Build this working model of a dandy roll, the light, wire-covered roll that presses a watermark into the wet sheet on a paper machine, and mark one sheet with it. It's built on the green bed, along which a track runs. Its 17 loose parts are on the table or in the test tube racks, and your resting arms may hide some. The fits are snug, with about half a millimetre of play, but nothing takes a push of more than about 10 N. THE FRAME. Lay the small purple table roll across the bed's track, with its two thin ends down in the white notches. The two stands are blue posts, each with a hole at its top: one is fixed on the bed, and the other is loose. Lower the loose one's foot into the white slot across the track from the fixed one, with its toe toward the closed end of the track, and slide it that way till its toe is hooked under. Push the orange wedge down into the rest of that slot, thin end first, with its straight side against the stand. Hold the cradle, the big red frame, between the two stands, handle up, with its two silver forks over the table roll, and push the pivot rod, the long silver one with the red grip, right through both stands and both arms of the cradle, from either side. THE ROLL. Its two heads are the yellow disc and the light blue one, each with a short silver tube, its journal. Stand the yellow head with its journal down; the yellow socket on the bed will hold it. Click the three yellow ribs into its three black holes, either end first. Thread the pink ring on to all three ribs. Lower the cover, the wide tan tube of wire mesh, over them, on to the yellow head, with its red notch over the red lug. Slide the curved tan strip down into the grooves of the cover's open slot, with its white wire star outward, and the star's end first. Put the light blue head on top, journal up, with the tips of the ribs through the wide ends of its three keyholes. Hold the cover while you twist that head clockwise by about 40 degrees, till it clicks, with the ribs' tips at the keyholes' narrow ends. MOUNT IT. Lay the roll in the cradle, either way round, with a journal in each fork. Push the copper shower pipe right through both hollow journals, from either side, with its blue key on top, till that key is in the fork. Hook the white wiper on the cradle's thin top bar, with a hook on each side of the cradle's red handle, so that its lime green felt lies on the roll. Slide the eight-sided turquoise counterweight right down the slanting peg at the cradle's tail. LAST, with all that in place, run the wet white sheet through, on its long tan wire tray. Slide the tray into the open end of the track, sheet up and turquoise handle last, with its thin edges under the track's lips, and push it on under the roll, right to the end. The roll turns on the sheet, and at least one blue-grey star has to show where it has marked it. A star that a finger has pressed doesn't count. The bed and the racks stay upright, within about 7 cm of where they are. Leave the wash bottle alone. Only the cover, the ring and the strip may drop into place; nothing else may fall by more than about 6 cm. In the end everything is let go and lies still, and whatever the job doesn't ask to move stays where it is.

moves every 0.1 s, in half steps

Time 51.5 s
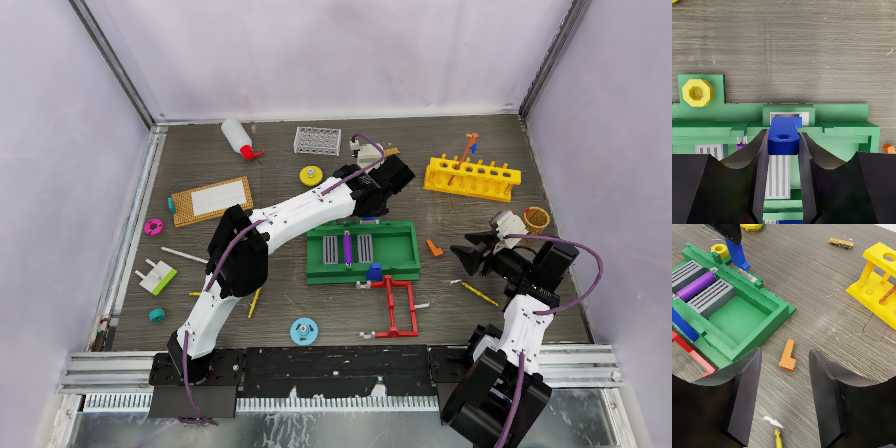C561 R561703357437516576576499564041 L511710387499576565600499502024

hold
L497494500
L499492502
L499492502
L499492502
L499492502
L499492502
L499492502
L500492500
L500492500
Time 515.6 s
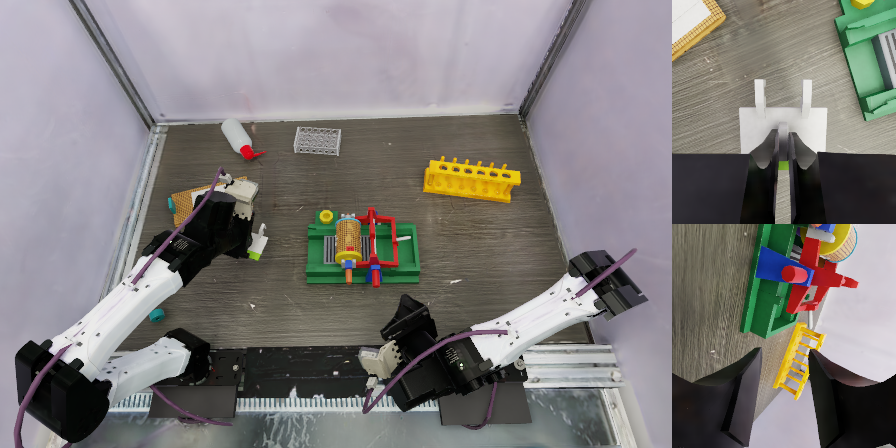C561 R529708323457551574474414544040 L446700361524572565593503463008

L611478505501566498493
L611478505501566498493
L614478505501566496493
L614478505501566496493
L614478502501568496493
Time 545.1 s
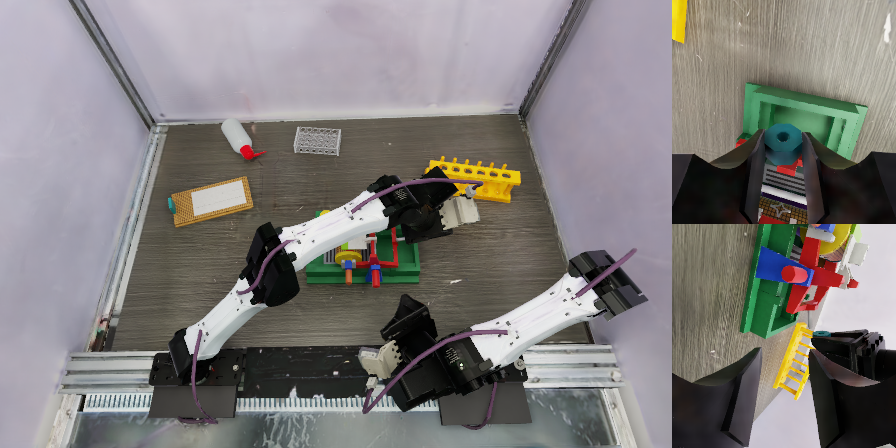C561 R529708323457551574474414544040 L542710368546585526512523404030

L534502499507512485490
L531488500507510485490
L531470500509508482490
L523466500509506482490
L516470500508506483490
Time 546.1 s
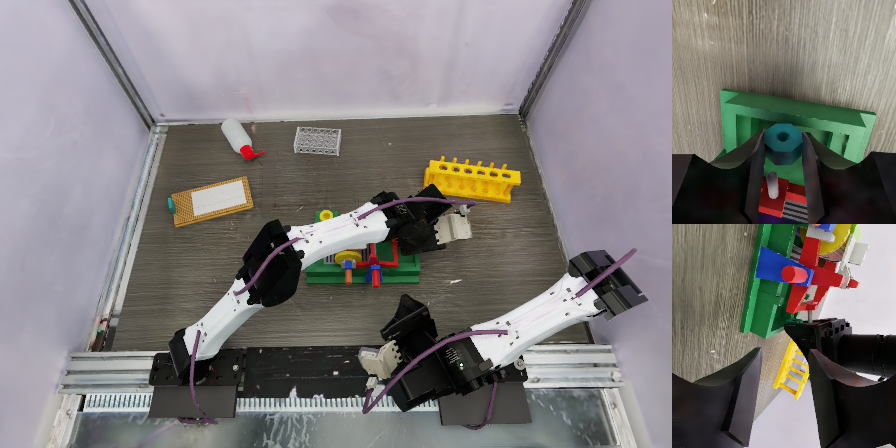C561 R529708323457551574474414544040 L541723367545586524507523403030

L524424509509502479490
L522424508509502479490
L522424508509502479490
L521428506508502481490
L516444505507502485490
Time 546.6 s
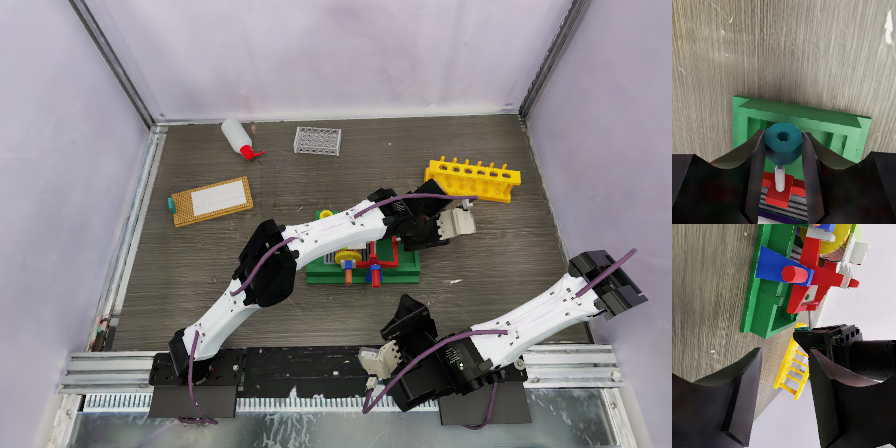C561 R529708323457551574474414544040 L544716367551583525508524403030

L507468503503500493490
L503486503
L502506501
L499518502
L499518502
L499516502
L499516502
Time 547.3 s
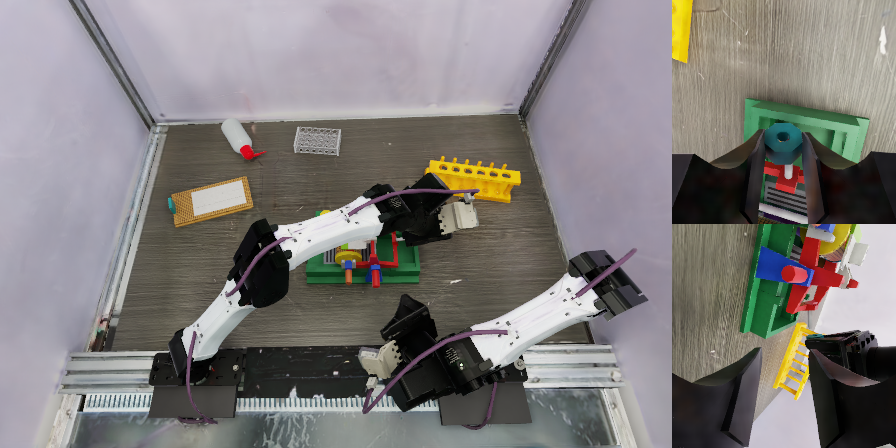C561 R529708323457551574474414544040 L545711368554580527509526404030

L500516500
L497520500
L496524499
L494526498498500506490
L494522498
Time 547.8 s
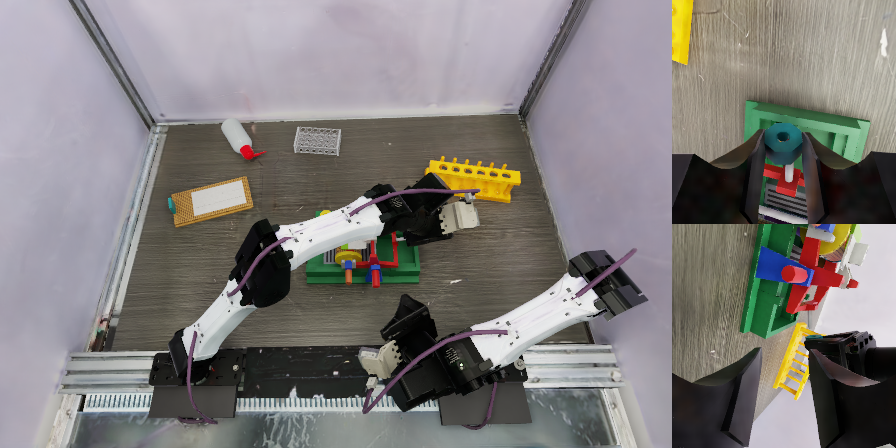C561 R529708323457551574474414544040 L545712368554580527509526404030

L494514498
L494508498
L496506499
L496506499
L496506499
L496506499
L497504497
hold
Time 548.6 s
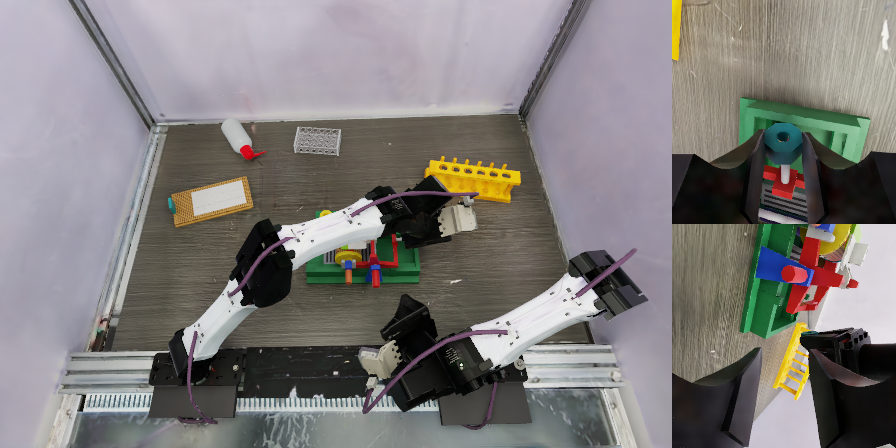C561 R529708323457551574474414544040 L544714368552581526508525404030

L502492501
L503492503
L503492503
L501490498500500500490
L501488496
L499486494497500503490
L499482492
L502482494
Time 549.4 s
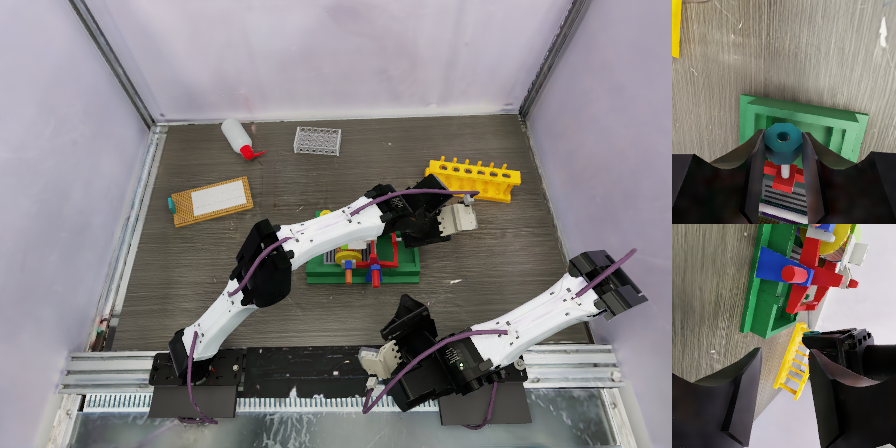C561 R529708323457551574474414544040 L544713367552582525508525404030

L502492494
L501498493
L505496494
L505494494
L507494495
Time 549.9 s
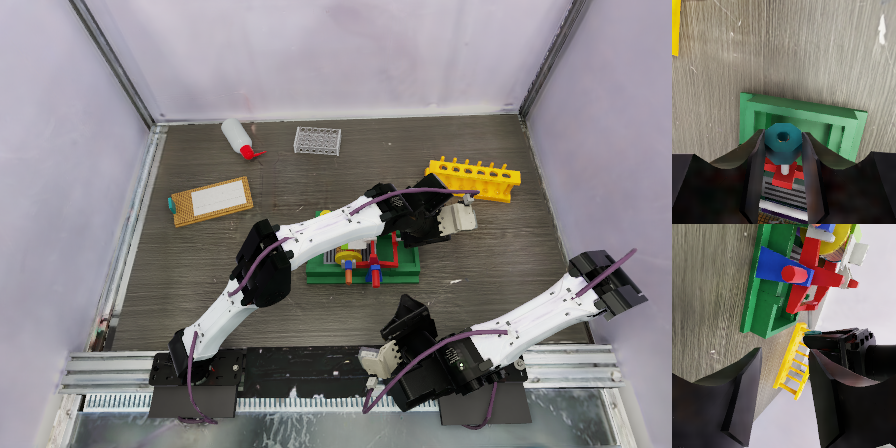C561 R529708323457551574474414544040 L543712367551582525508525403030

L507496495
L505498497
L504504495
L502506494
L503504497
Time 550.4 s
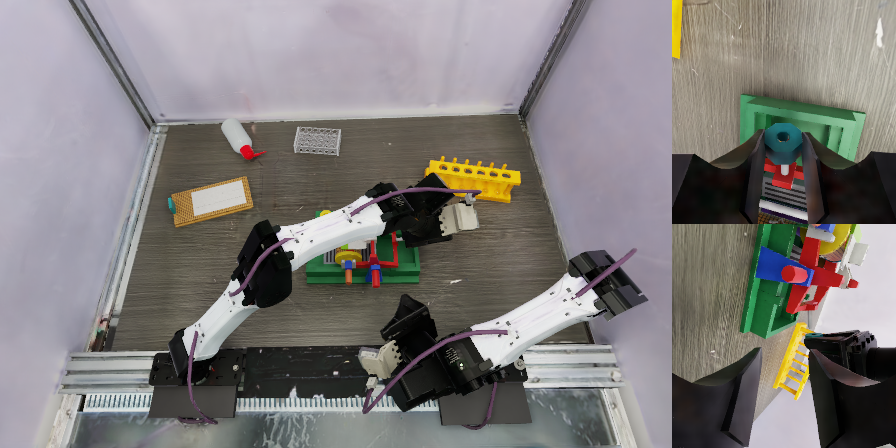C561 R529708323457551574474414544040 L544712367551582525507525403030

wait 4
L496504502499498502490
L495510503
L493514502
L493512502
L493512502
L493514502
L495512503
L493512502
L495510503
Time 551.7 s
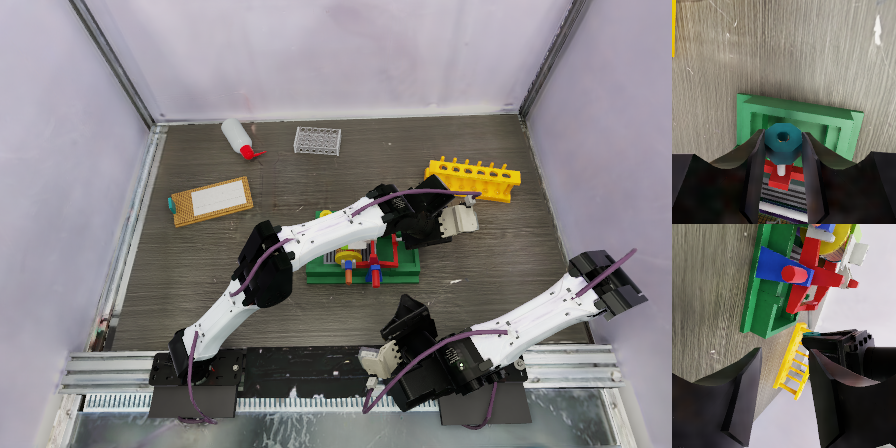C561 R529708323457551574474414544040 L543713366550583524507524403030

L496506505
L501498506
L505490507
L503492505
L502492504
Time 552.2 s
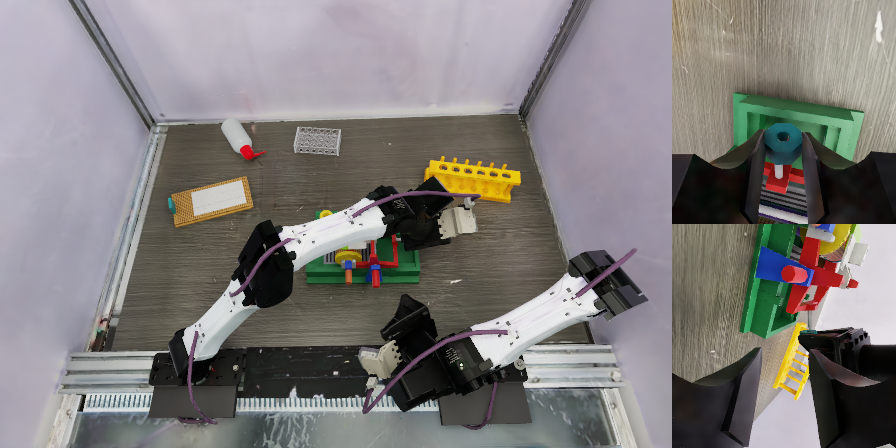C561 R529708323457551574474414544040 L543714366550583524507524403030

L500492503
L500494500
L500494500
L500494500
L500494500
L500494500
L500494500
L500496500
L500496500
L500496500
L500496500
L500496500
L500496500
L500496500
L497494503502498501490
L497492507
L493494505502496504490
L491494505503496505490
L486498504502496507490
L483504502501496508490
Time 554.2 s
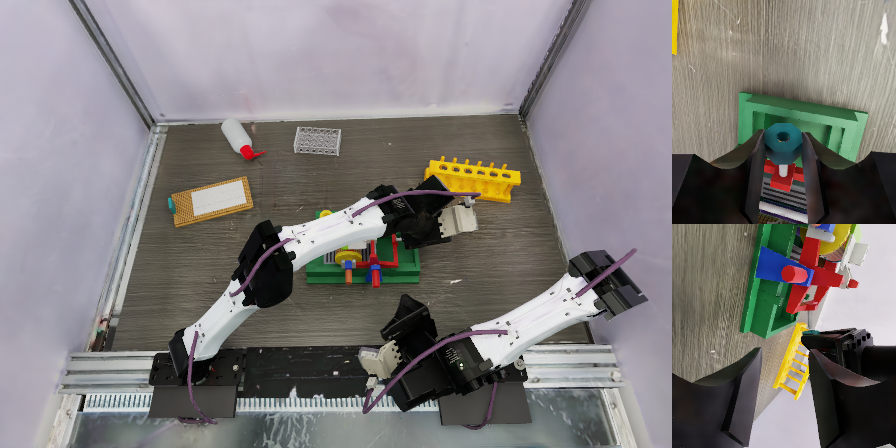C561 R529708323457551574474414544040 L543713367549583526508525404030

L482506501500496510490
L481506498500498510490
L484506497498498509490
L487504500499498507490
L490504500498498506490
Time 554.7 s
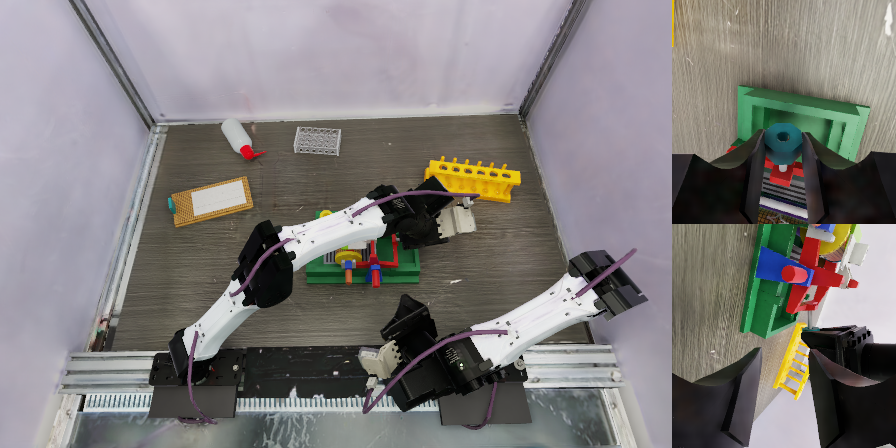C561 R529708323457551574474414544040 L542714367547584526509526404030

L493502499
L493502499
L493504499
L493508499
L493510499
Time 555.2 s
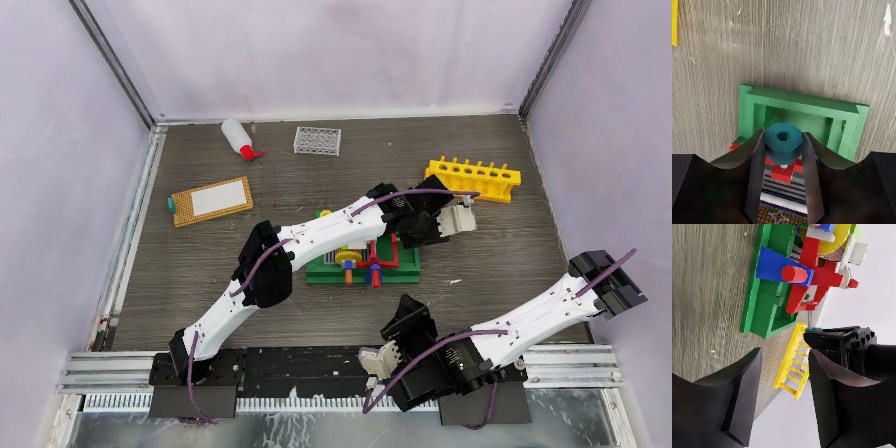C561 R529708323457551574474414544040 L541712367547584527509526404030

L493510499
L494514501
L496516499
L496516499
L496516499
L497514500
L497514500
L496514499
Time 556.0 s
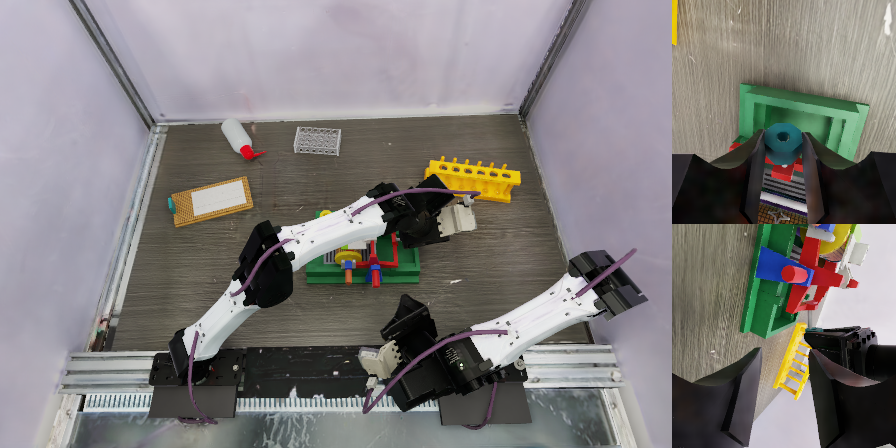C561 R529708323457551574474414544040 L541713367546584527509525404030

L496510499
L494508498
L494506498
L494506498
L494506498
L494506498
L494506498
L493506499
L494506498
L496510499500502497490
L496512499498502493490
L496508499498502490490
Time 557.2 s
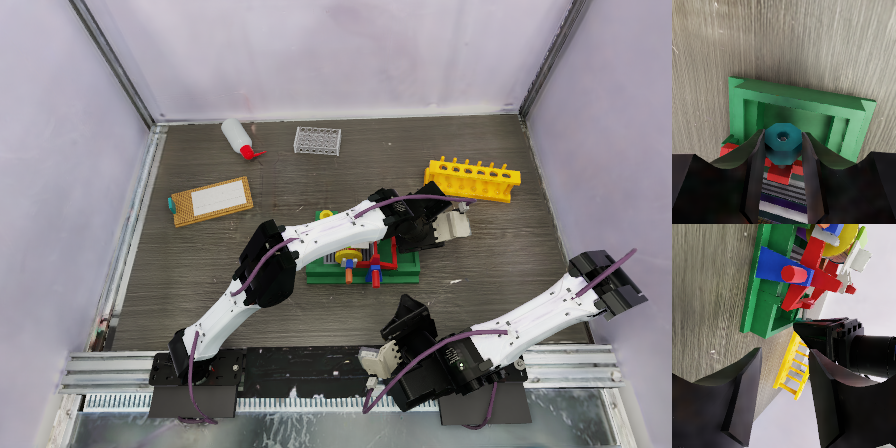C561 R529708323457551574474414544040 L539719367543587526508525404030

L510470503502504478490
L509462502501504480490
L510464500499504482490
L510466500499502486490
L510466500499502489490
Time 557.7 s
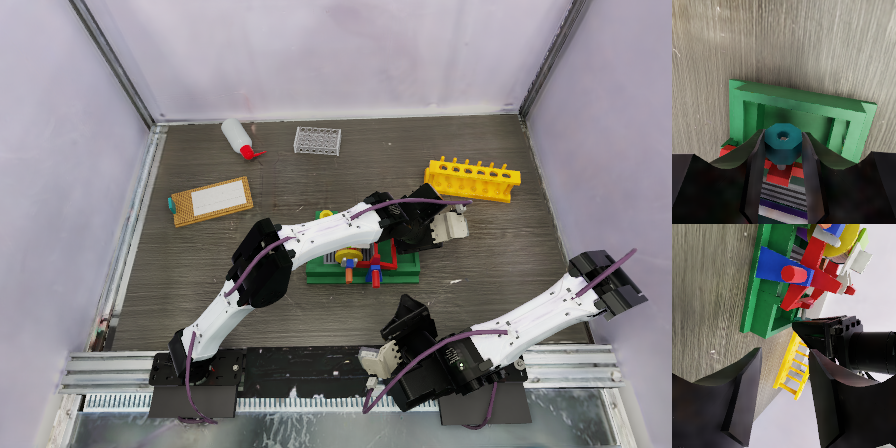C561 R529708323457551574474414544040 L539719367546585527509526404030

L510466500499502489490
L509466502499502489490
L509468502499502489490
L509470502499502489490
L509472502502502491490
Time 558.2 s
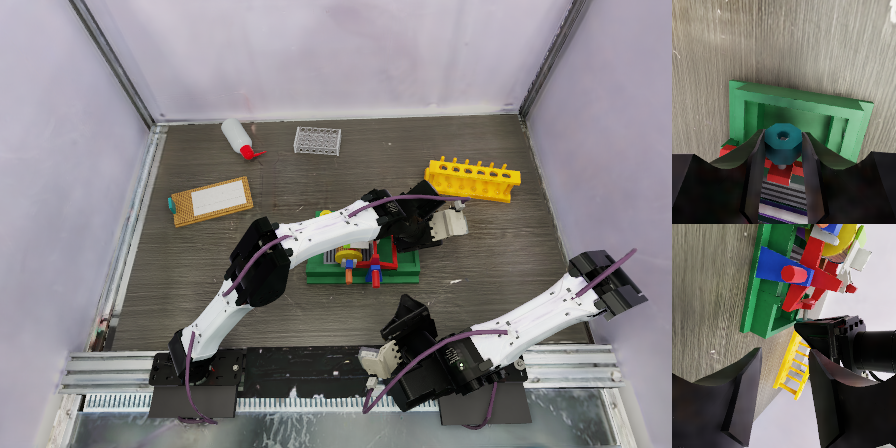C561 R529708323457551574474414544040 L539718367548584525509523403030

L509478502502502494490
L509482502504500495490
L510488500
L509490502
L509490502
L509490502
L509490502
L509490502
L507492503
L507492503
L506492505
L506492505
L506494505
L507494503
L507494503
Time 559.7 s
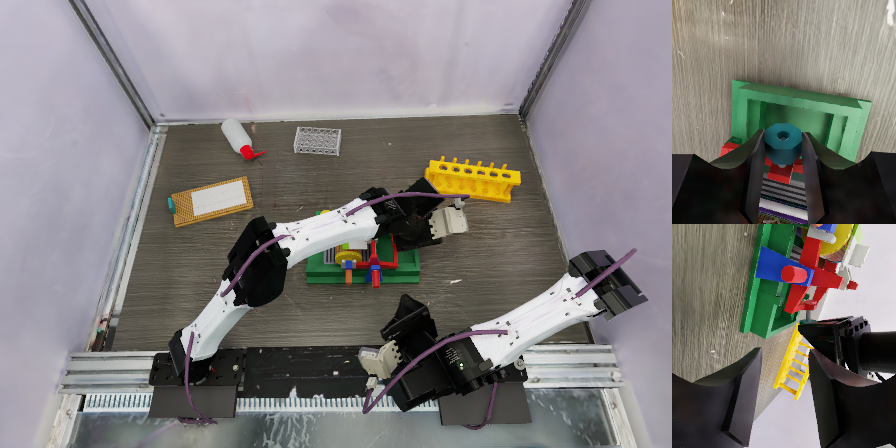C561 R529708323457551574474414544040 L539716367549584525509523403030

L507494503
L505496504
L503498503
hold
hold
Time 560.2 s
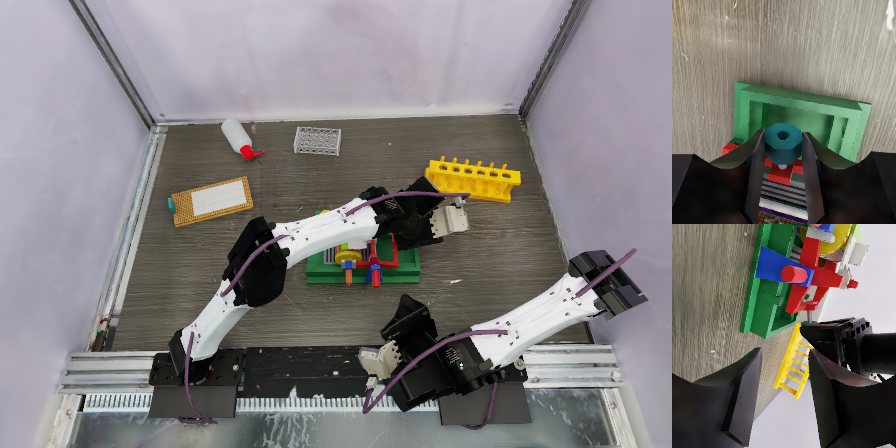C561 R529708323457551574474414544040 L539715367550583525510524403030

L502502501501502498509
hold
hold
hold
hold
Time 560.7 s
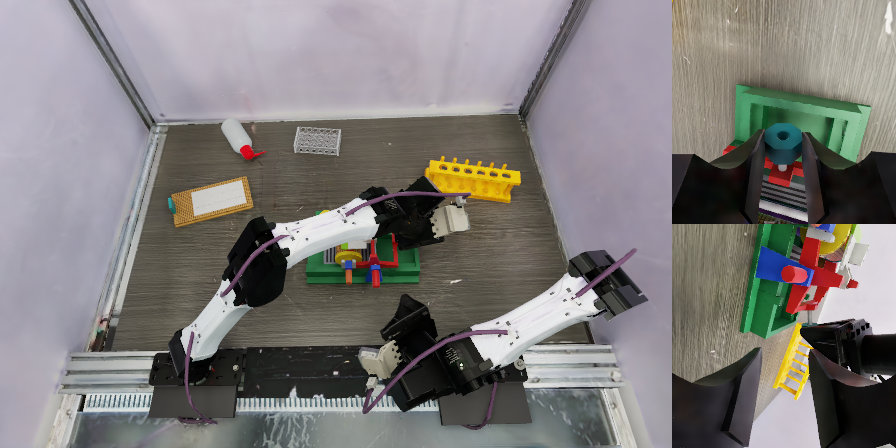C561 R529708323457551574474414544040 L540715367551582525510524403030

L484510500499498504500
L473514499498498509500
L470516499497498510500
L467520496497498510500
L460522496496498512500
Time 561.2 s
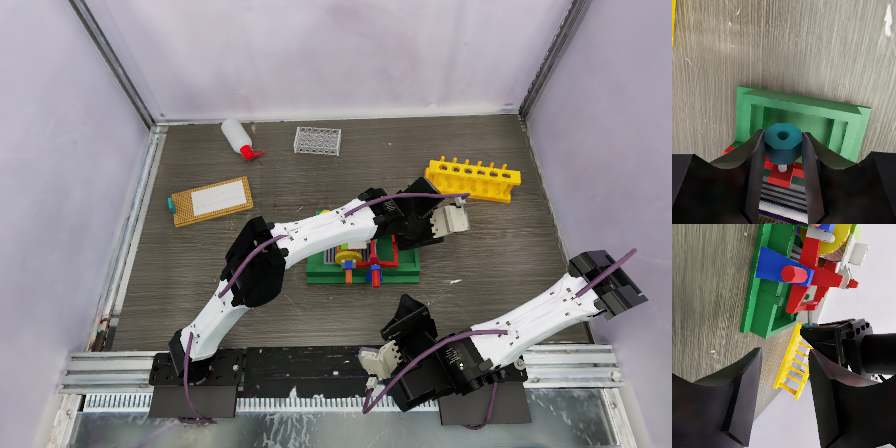C561 R529708323457551574474414544040 L540715367552581526510524404030

L455524495496498512500
L454524496496498512500
L461522497496498512500
L460524496496500512500
L455524495494498513500
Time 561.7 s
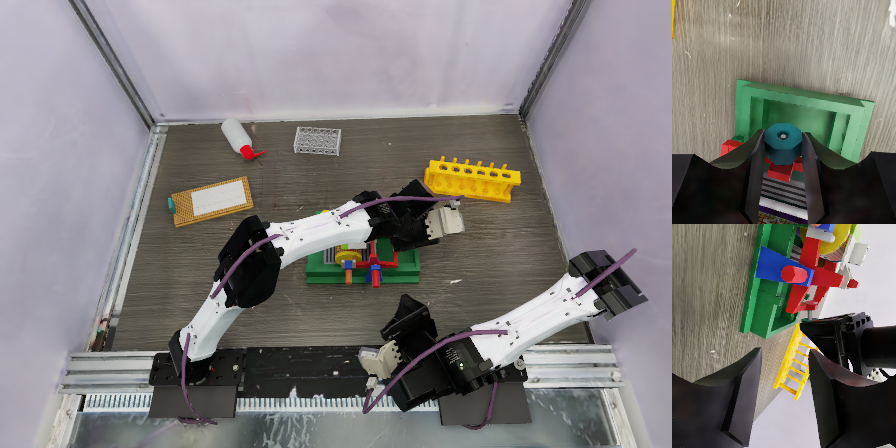C561 R529708323457551574474414544040 L538716367553581527511526404030

L454526496494498513500
L461524494493500512500
L465522492494500511500
L467522494493500512500
L467522494493500512500
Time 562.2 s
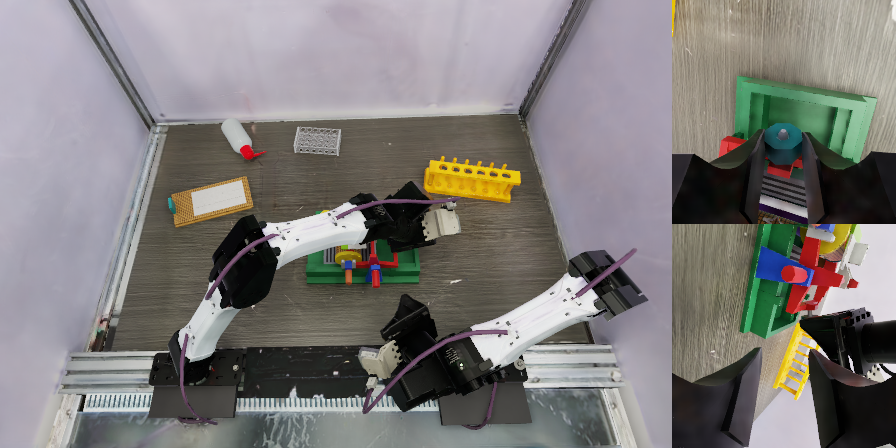C561 R529708323457551574474414544040 L537716367553580528511526404030

L471520494493500512500
L471520494493500512500
L471520494493500512500
L471520494493500512500
L474518494494500511500
L478516492495500509500
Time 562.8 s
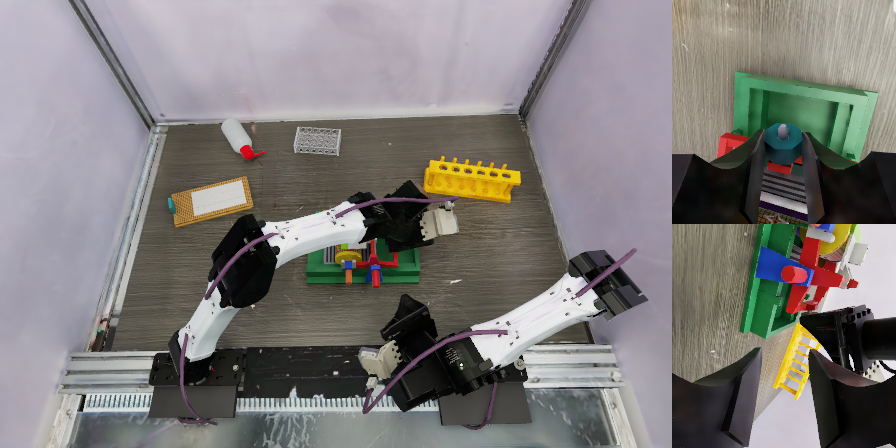C561 R529708323457551574474414544040 L535717367552581527510525404030

L482514493495498509500
L485514493495498506500
L487512494495498506500
L489512494496498505500
L489510494496498505500
L491510495
L494508495
L495508496
L495508496
L495508496
L495506496
L495506496
L495506496
L495506496
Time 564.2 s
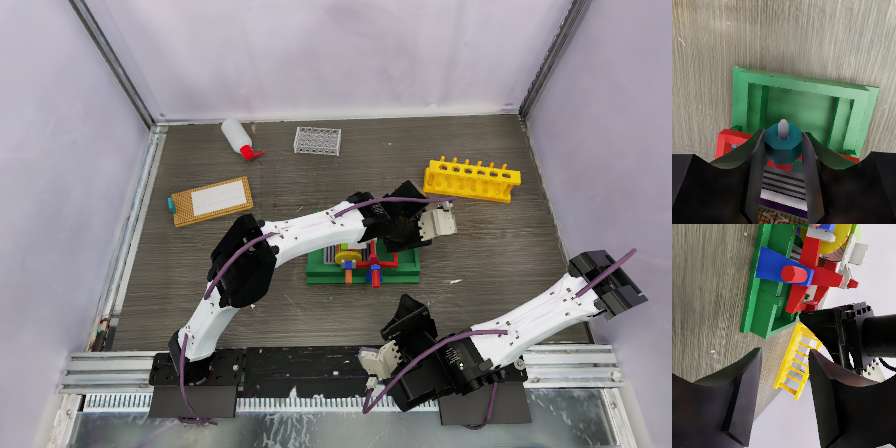C561 R529708323457551574474414544040 L534717367551582526510525404030

L495506496
L498502499
L501500498500500500500
L503500500500500500516
L503500500500500500516
L509496502503502497513
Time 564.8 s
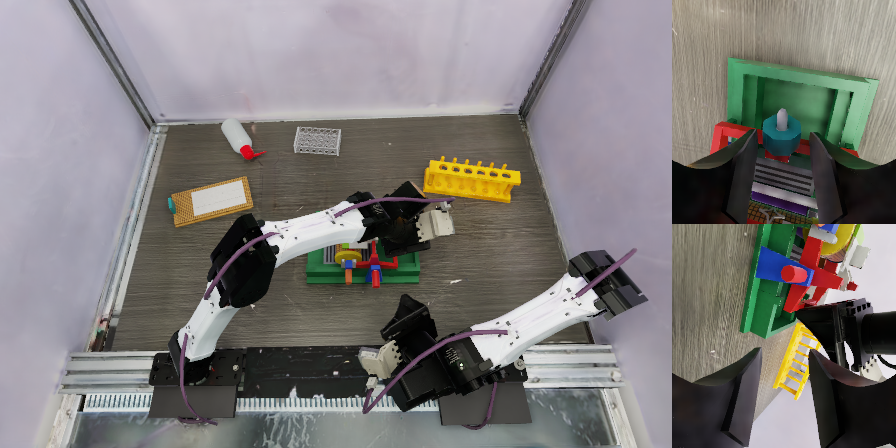C561 R529708323457551574474414544040 L532718366549584525511523403045

L515494504504504495500
L516492505505504494500
L515492504505504494500
L513494503504504495500
L513494503504504495500
L513494503504504495500
L512494502504504495500
L510494503
L510494503
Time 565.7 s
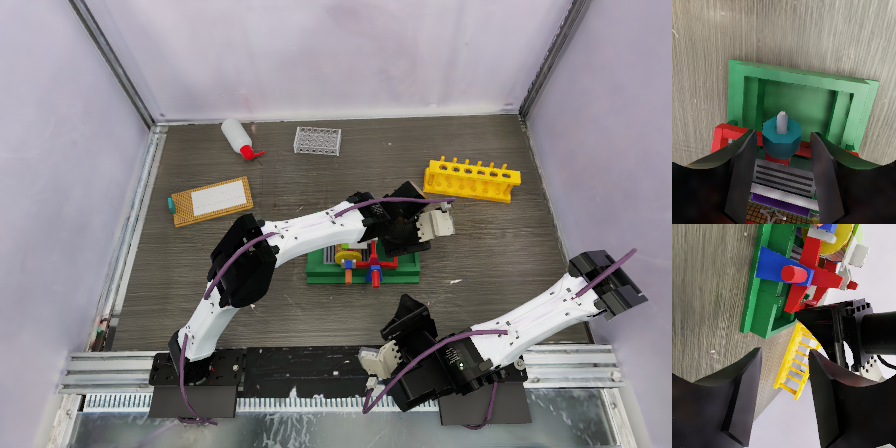C561 R529708323457551574474414544040 L533718366549583525510524403046

L509494502
L507494501
L504496501
L504496501
L503496503
L503496503
L503496503
L503496503
L504496501
L504496501
L503496503
L503496503
L503496503
L504496501
L504496501
L503498503
L503498503
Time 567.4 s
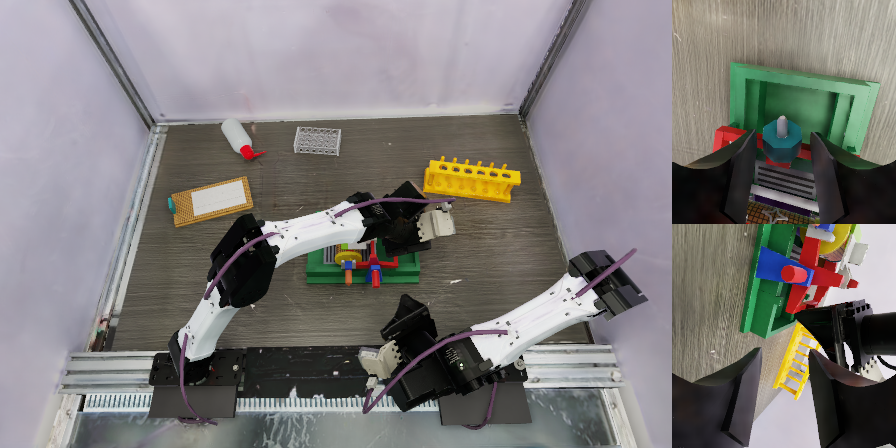C561 R529708323457551574474414544040 L533718367550583526509524403046

hold
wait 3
L494476495500496497500
L488454490498494493500
L493428477499492494500
L499406466499492494500
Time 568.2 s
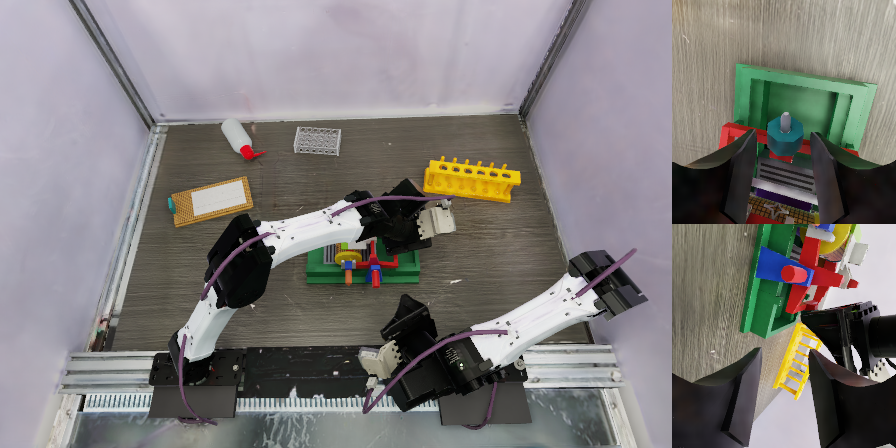C561 R529708323457551574474414544040 L533714367552581527512525404046

L501418467497492497500
L477428471498494506500
L443440475495492516500
L416448483494490523500
L401448495495490522514
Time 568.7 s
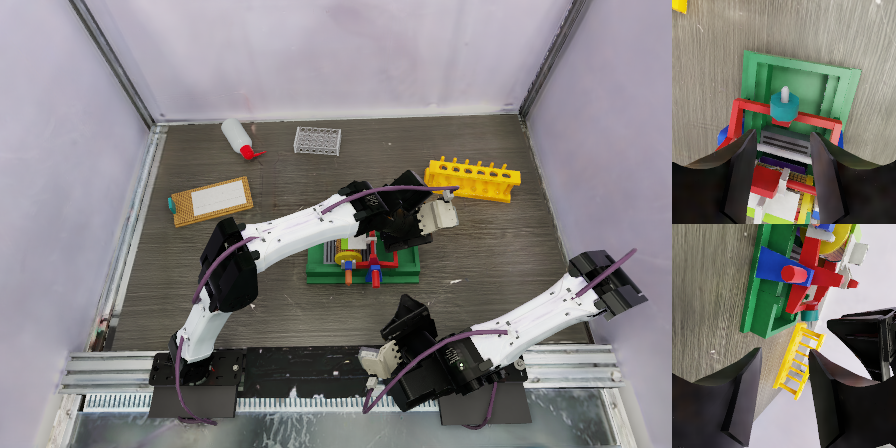C561 R529708323457551574474414544040 L530703363548583528513525404047

L394454504496490520514
L385466512495490522511
L404484510495494519500
R497498503497504507500 L404502507492496522500
R495494506490510515500 L402510503491498521500
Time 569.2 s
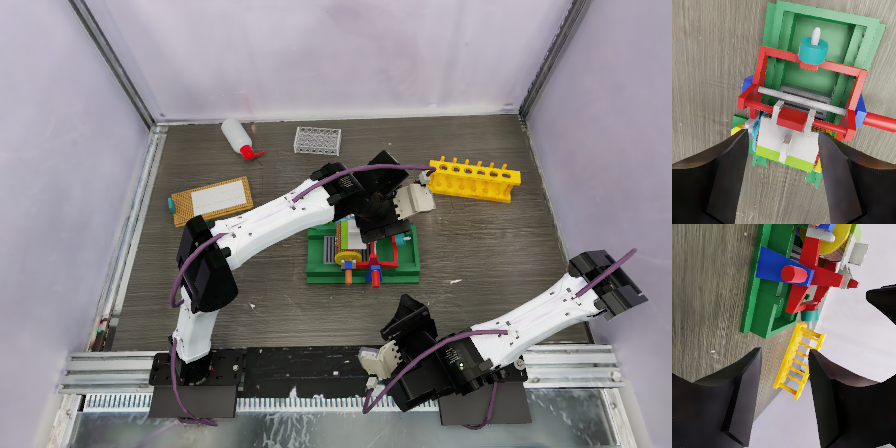C561 R529708323457551574474414544040 L515696367541586530517525405060

R494492508487514523500 L390510506490498522500
R493494505488512521500 L409502504492498517500
R489494501485514524500 L411496505491500514500
R486494501483514527500 L412500501490502512500
R485492503479518532500 L398508502487502516500
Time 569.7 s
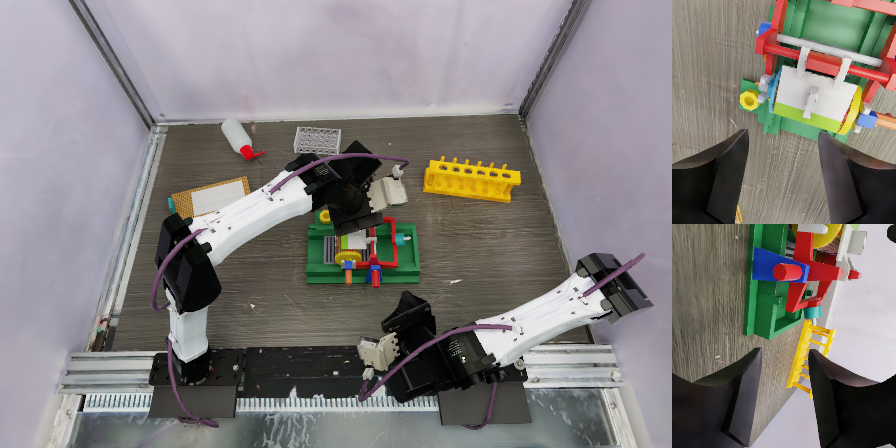C561 R529707325458550575486414550040 L500696371534589530518525405060

R484490500482514529500 L417506497487502513500
R481490498480514530500 L418506500488502511500
R478488498480514530500 L419508496487504510500
R479486501478518534500 L406512496483504512500
R480486499480514530500 L421508495485504509500
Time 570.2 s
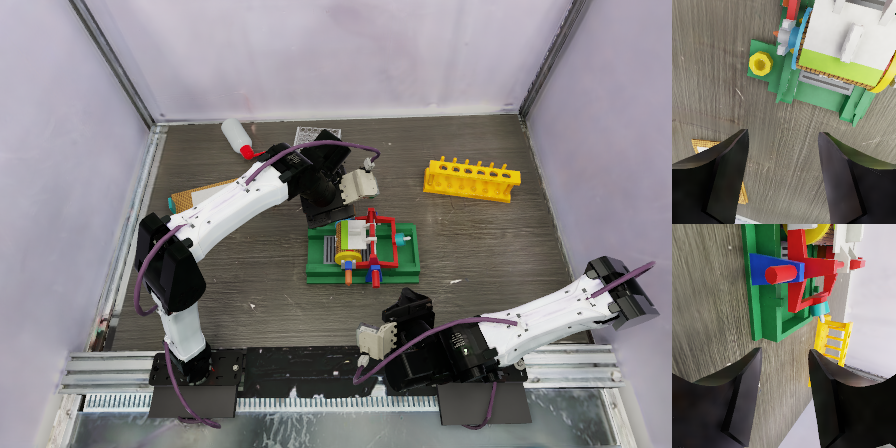C561 R528706326458550576502417556040 L484696376529592528520523405060

R478486498479514532500 L420508497485504509500
R478488498479514532500 L419512491484506507500
R477486500478518536500 L408514493481504508500
R478486498482514532500 L425512491482504506500
R476484498481514533500 L424512492483504505500
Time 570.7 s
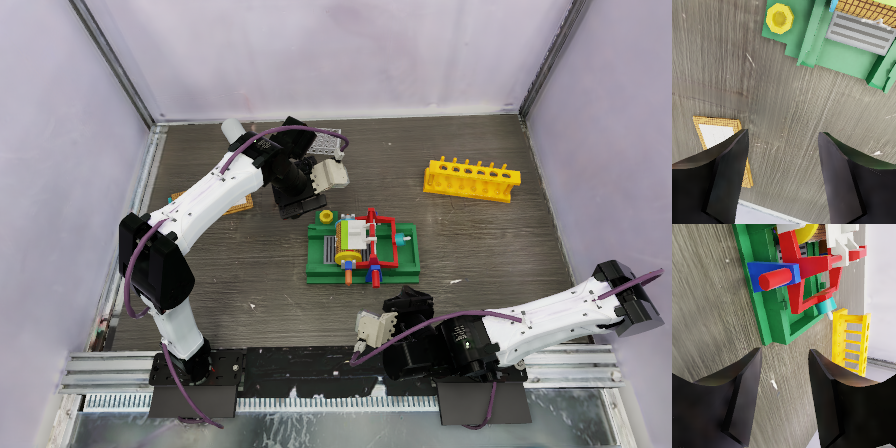C561 R527706327459551576518423561040 L470696381526593526522520405060

R477484500479514535500 L424514490483506505500
R476482501477516538500 L414518489482506503500
R476482498481512533500 L428514488483504502500
R474482497481512533500 L429514489483504502500
R473482499481514533500 L430514487482506501500
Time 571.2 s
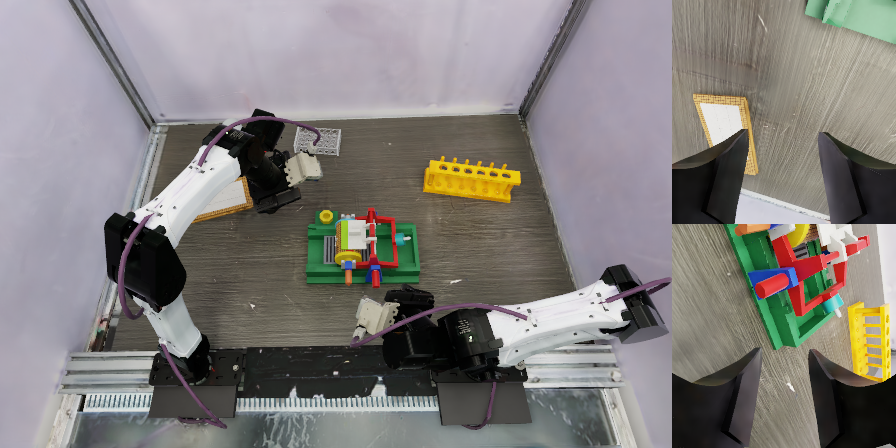C561 R526705327459551575533431565040 L456697385524594523524518404060

R475482503480516538500 L421518490482506501500
R476482501484514533500 L433516487482506501500
R476482498482512535500 L433520487483506499500
R473480499481514536500 L435522486481508498500
R473478501479516539500 L425524491480506496500
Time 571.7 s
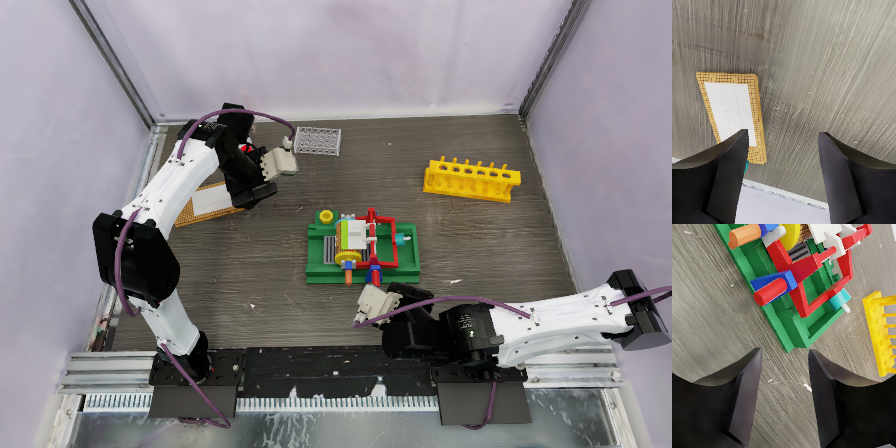C561 R525704328459552575547441566040 L442698388524595522524516404060

R474478500482514535500 L436524487480504496500
R474478500482512535500 L439528489480506496500
R473478499483514537500 L444532493478508495500
R472476503480516540500 L433536500478506492500
R473476501484512536500 L447532498479504494500
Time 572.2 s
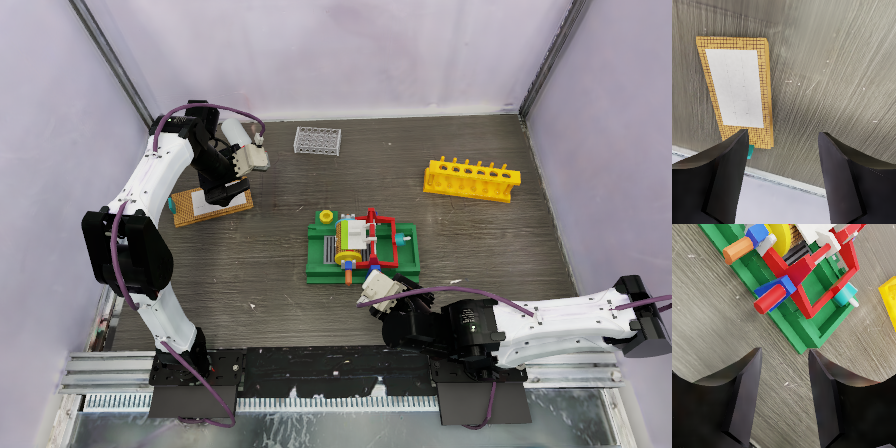C561 R524704329460552575561454564040 L426700392523595520527513405060

R473476501483512537500 L444532499481504492500
R472476500483512537500 L448530497481506492500
R470474502480516540500 L438532504480506489500
R472474500484512536500 L450532498482504491500
R470474502484512536500 L448536497480506489500
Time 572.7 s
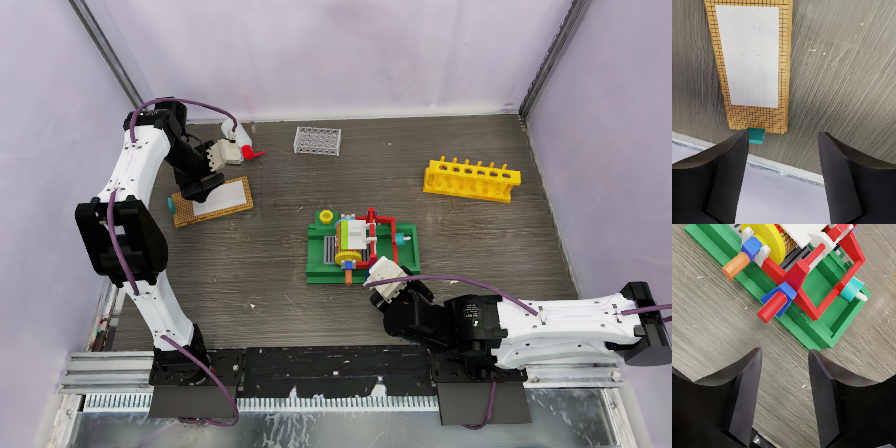C561 R523703330459552575572467561040 L412702396523595518529511405060

R472476503483514537500 L451536497482506488500
R471474504482516542500 L442536505483506486500
R472472503484512536500 L454534496482504488500
R470470502485512537500 L453538495482504488500
R470468502484512539500 L457540496483506486500
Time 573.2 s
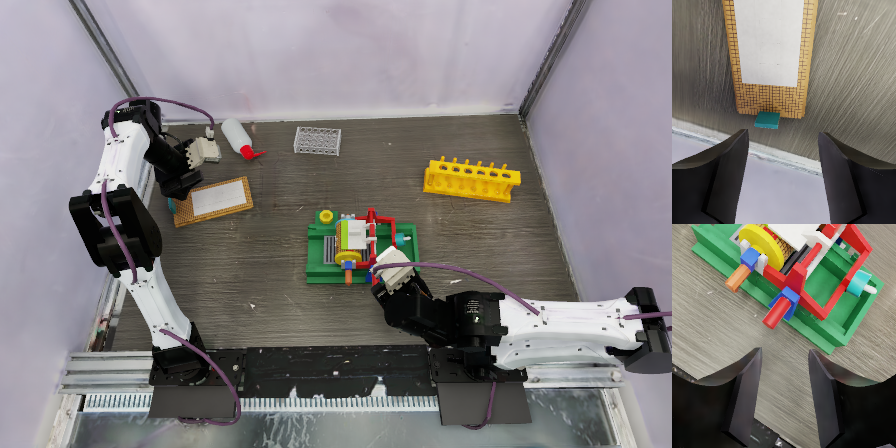C561 R521702331460553575581482556040 L399705400524595517529510405060

R471470504483516540500 L450542501483506486500
R472472503487512536500 L461540494481504485500
R473472501490506528500 L465540489481504485500
R476474498494502523500 L480538486481504485500
R477474500495500519500 L484536487484504485500
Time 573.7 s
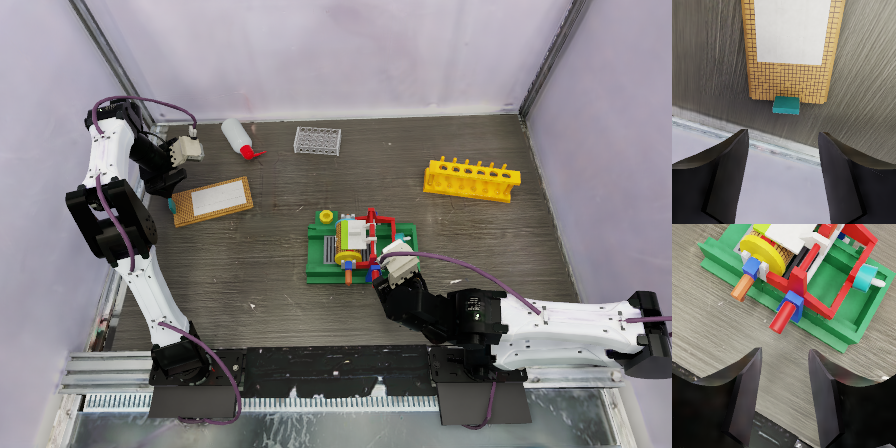C561 R520701332460553575585492551040 L388709405525595517529509405060

R480474499496500517500 L490538487484504485500
R480474499497500516500 L494534482484502485500
R482478501499498514500 L497532482484502485500
R487486500500498510500 L504530483486504486500
R494494501 L504530483484504485500
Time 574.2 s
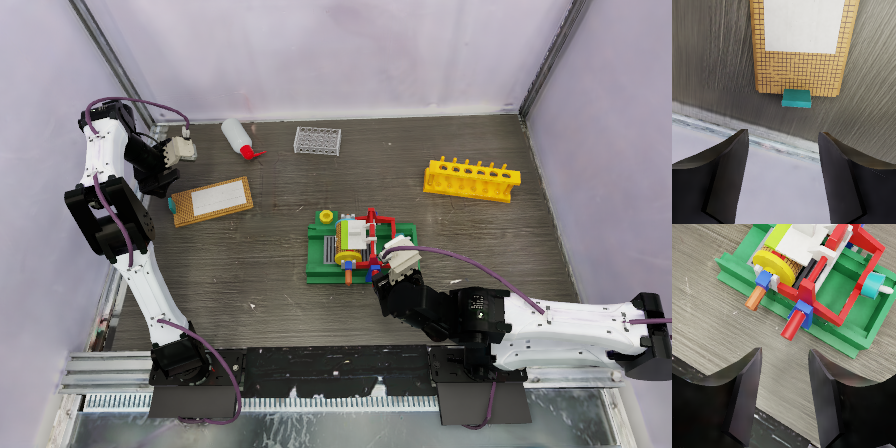C561 R518698332456550574586500551040 L383712406525595516529509405060

L505532481484502485500
L504532483484502485500
R503504500 L504534480484500485500
R503504500 L509530479484502485500
R503504500 L513526477486502486500
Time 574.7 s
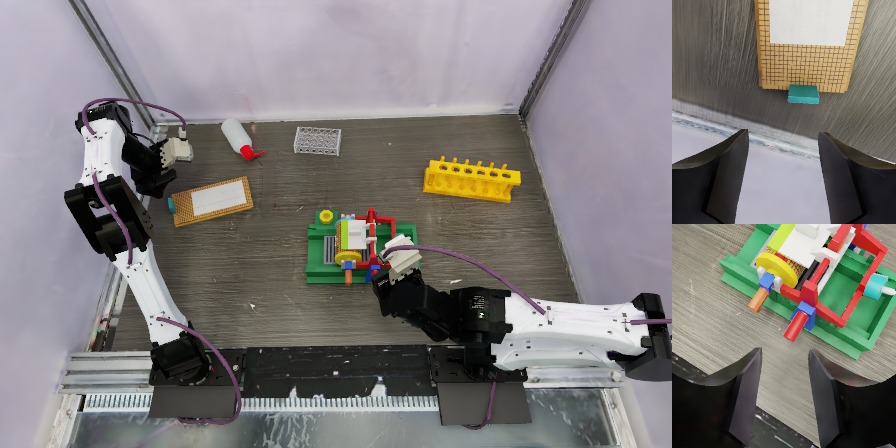C561 R517698331455550574586501552040 L380713407526595516529508404060

R503504500 L517524475486502486500
R503504500 L520522475486502486500
L520522475486500486500
L520522475486500486500
R502504501 L519522477486500486500
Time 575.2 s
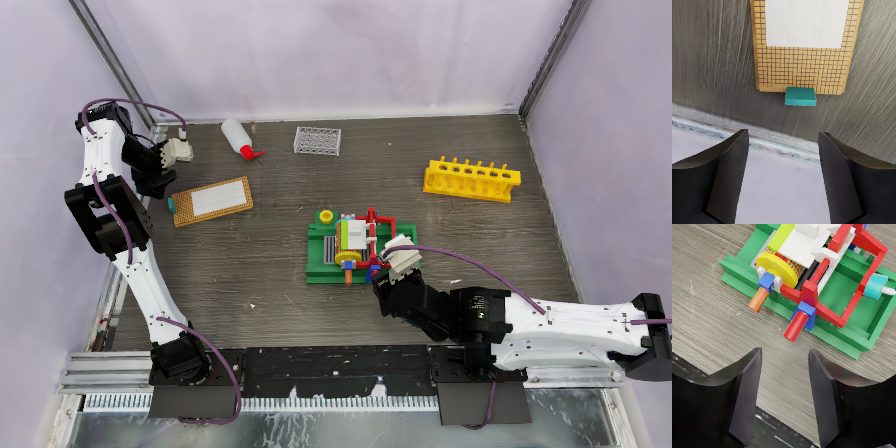C561 R517698331455550574586501552040 L381714406528595514528506404060

R502504501 L514520480488500490500
R502504501 L509512486491500492500
L502500494
L500494500
L497492503
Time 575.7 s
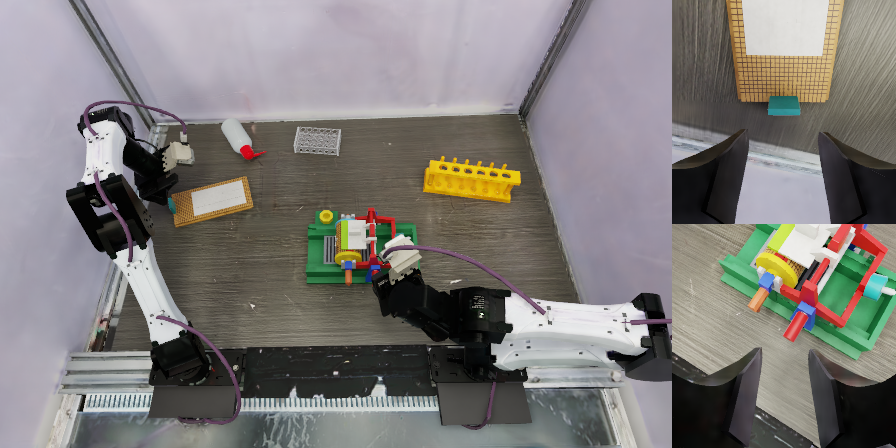C561 R517698331455550574586501552040 L383717404533594509528499404060

L497496503
L497496503
L497496503
L497498503
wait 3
L499516502
L499534502
L497552500
